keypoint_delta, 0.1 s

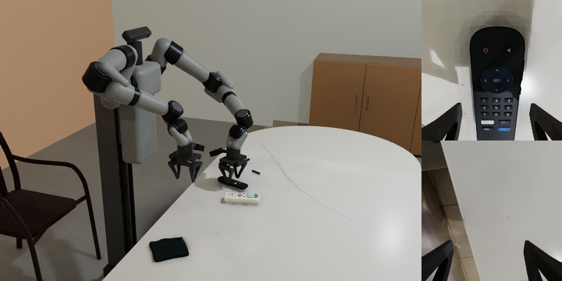R -92 707 1539, 0 100 0, 88 0 -48, 64. L 89 785 1706, -1 100 0, 64 0 77, 62. Camera 822, 0 34 94, 100 0 0

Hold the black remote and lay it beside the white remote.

R500500500496500502504500497 L501514499501500505496499497
